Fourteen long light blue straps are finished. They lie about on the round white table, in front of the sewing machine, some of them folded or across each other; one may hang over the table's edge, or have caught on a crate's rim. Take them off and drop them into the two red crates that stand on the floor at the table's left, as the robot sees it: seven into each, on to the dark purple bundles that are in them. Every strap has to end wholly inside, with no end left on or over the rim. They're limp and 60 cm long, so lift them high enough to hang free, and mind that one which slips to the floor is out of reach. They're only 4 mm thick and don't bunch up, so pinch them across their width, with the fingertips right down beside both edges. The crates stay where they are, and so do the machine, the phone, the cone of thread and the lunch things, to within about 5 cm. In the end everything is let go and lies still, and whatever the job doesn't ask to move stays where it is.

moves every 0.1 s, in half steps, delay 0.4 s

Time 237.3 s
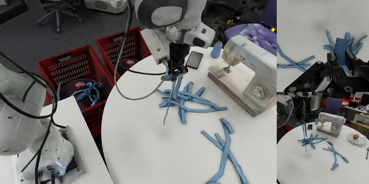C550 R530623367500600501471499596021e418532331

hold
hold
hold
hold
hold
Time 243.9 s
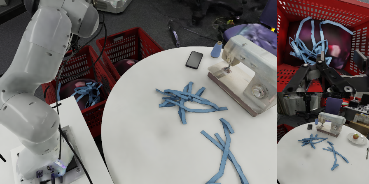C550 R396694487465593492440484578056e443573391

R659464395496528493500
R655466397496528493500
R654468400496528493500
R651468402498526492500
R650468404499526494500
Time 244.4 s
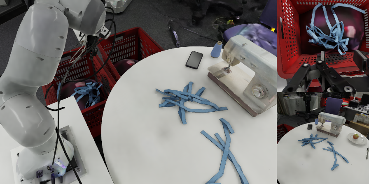C550 R428690476469595496455489589056e451563379

R648470408499526494500
R648470408500526496500
R647472411498526497500
R645474412498526497500
R644474413496526498500
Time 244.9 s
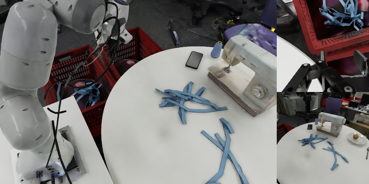C550 R462686461476597499474495596056e454554367

R641476417496526498500
R643478420497524499500
R645482424497524499500
R646488425496524500500
R648496429496524500500
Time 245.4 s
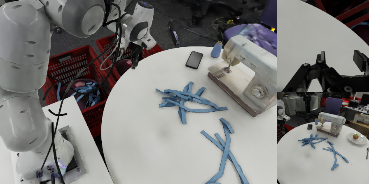C550 R495682446484599502494497600056e456551359

R650506432496524500500
R654518435497526499500
R659528434496526500500
R661538435496526500500
R662544437496528500500
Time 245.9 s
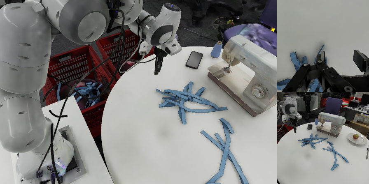C550 R526677431490599503514499599056e461552355

R664552440495528499500
R664560440495528499500
R651566448496526500500
R639570453497524499500
R613568463498520501500
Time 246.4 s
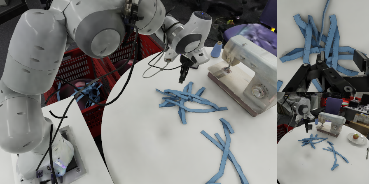C550 R558678416496600502532499595056e471561354

R590564472499516503500
R563552484500512504500
R543542491500508504500
R523530496501506506500
R508524498501504506500
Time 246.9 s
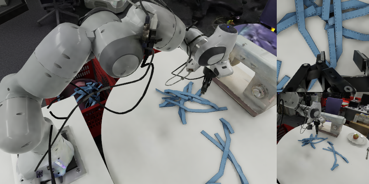C550 R584686405502600500547499588056e483577355

R500520496500502507500
R494520494500500507500
R491520493500500507500
R491520493500500507500
R492518495501500506500
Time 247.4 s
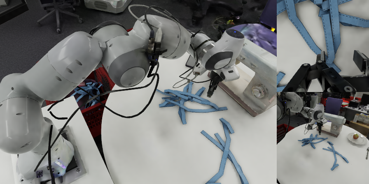C550 R592690404503600500551499586056e487586356

R496512498
R499506498
hold
R498498504
R498496504
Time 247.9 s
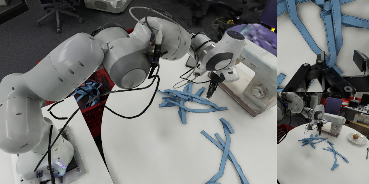C550 R592692403501600499551501586056e487588356

R498498504
R497498502
hold
hold
hold
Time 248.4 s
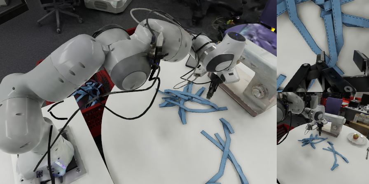C550 R592692403500600500551500586056e488589356

hold
R506516499500502500500
R515532498500504500500
R520562498500506500500
R527586498500508500500
